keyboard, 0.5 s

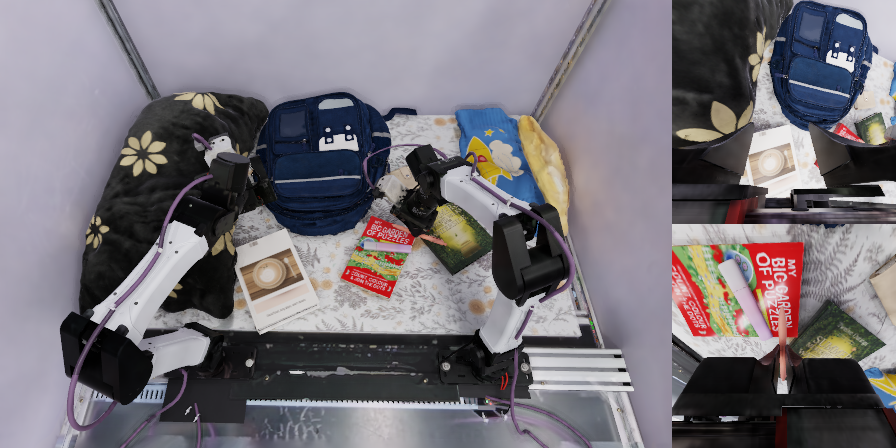R 180 878 496, -28 95 9, 43 4 90, 9. L -207 736 515, -5 59 81, 95 -23 22, 87. Camera 946, -1 86 51, 100 2 0

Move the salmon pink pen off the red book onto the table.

R> a1 r1 w1 x9
